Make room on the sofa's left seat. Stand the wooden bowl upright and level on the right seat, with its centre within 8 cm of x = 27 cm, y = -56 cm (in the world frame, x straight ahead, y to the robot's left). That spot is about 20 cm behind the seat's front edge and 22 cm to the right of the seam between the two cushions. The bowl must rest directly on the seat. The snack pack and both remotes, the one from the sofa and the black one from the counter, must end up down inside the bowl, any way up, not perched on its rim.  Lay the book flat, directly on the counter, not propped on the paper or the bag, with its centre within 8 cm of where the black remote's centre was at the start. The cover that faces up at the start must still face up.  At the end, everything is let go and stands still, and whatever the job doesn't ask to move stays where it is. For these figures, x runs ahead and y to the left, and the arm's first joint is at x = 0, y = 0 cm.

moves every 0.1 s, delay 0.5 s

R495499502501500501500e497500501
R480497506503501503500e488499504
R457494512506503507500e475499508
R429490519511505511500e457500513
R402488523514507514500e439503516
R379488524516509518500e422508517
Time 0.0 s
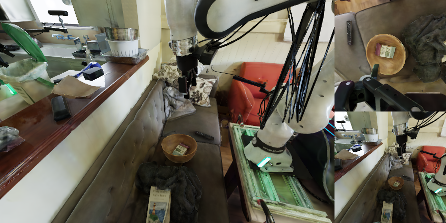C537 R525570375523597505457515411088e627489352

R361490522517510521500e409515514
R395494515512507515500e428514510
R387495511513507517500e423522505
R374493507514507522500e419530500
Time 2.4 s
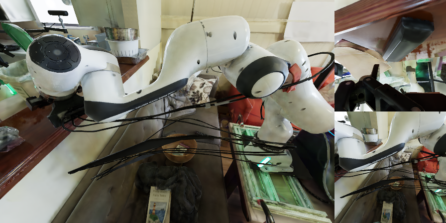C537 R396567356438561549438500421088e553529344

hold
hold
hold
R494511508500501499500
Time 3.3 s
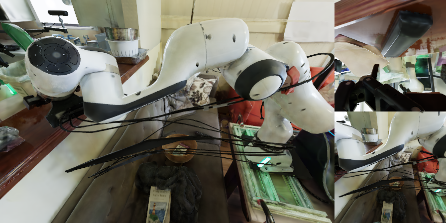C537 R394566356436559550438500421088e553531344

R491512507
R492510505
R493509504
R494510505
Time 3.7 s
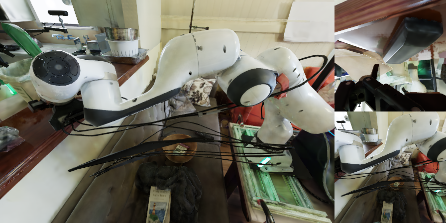C537 R391572360437558552437501422088e550536345

R495511505
R495511506
R495511505497500499500
R496509505497500499500
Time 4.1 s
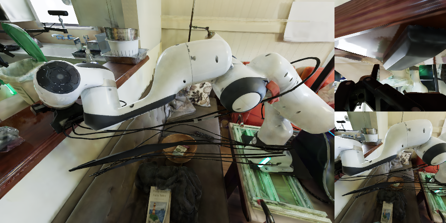C537 R389576362437557553437501423088e547541346

R497507504
R498504503
R499503503
R500502503498500498500
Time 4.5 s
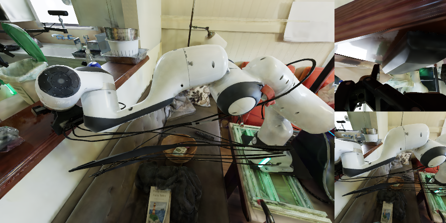C537 R387579363437557553436501423088e546544346

R501502503498500498500
R501502503
R501502502
R502502501
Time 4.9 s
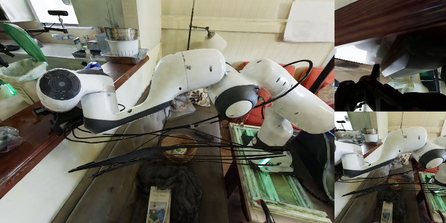C537 R386580364437557553436500423088e545547347

R502502499
R502501499
R502501499
hold
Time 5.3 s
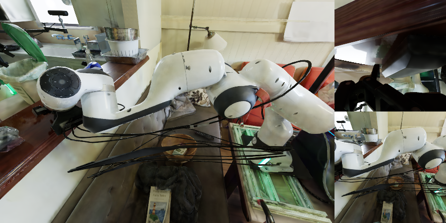C537 R386580364437558552436499423088e545547347

hold
hold
hold
R500499500500500500460
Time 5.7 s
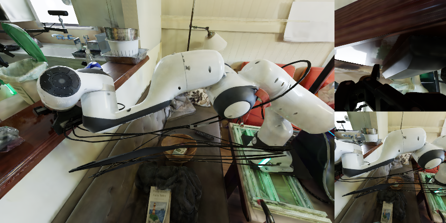C537 R386581364438559552436500423088e545548347

R500499500500500500460
R500499500500500500460
R500499500500500500460
R500499500500500500460
R501499500500500500460
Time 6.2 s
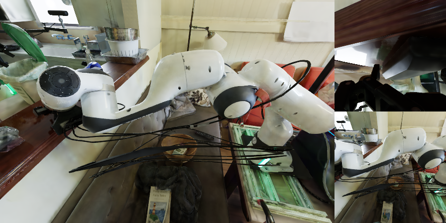C537 R386581364438559552436500423086e545548347

R501500500500500500460
R500500500500500500460
R500500500500500500460
hold
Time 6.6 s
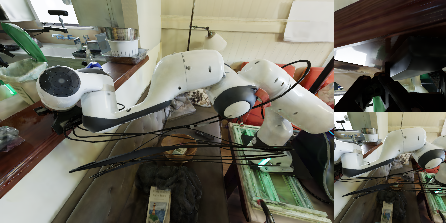C537 R386581364438559551436500423057e545548347

hold
hold
hold
R507480499
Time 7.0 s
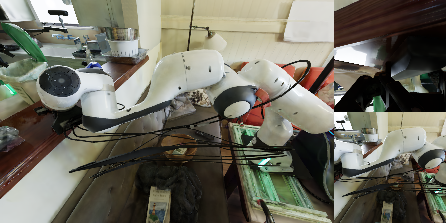C537 R386581364438559551436500423057e545547347

R514461498
R528456499499500499490
R541460500499500497490
R547472500499500496490
R554485499498500496490
R558495499497500496490
R559501500497500497490
R561503502497500498490
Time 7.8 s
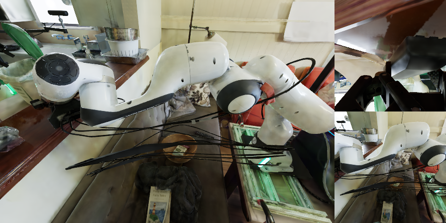C537 R388572364437559551436499423056e547541347

R563502503496500498490
R562501503496500499490
R562500504496500499490
R561499504496500499490
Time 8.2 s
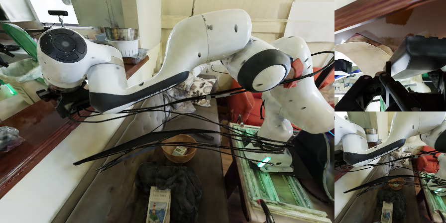C537 R400565364440562550436501423056e557524347

R558499504496501500490
R545499503497501501490
R539499503497501501490
R533500503497500502490
